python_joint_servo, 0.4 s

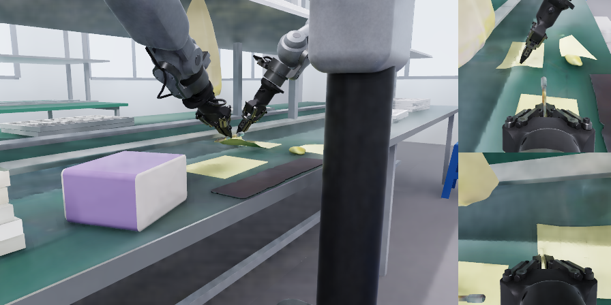R joints 4 25 -80 120 108 -2 41, 412 -163 53, 49 23 -84, 13 -97 -19, 8. L joints 0 -36 76 -108 -43 11 14, 327 -4 75, 10 -76 -64, -99 -13 -1, 7. Camera -262 771 210, 59 -78 -18, -80 -60 0
right.servo_j([0.064, 0.440, -1.397, 2.090, 1.886, -0.028, 0.714])
right.gripper.move(0.008)
left.servo_j([0.000, -0.633, 1.330, -1.887, -0.750, 0.184, 0.242])
left.gripper.move(0.007)

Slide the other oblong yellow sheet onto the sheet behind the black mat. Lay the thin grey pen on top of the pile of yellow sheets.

right.servo_j([-0.009, 0.620, -1.390, 2.158, 1.899, 0.112, 0.818])
right.gripper.move(0.000)
left.servo_j([-0.028, -0.404, 1.306, -1.799, -0.666, -0.032, 0.535])
left.gripper.move(0.000)
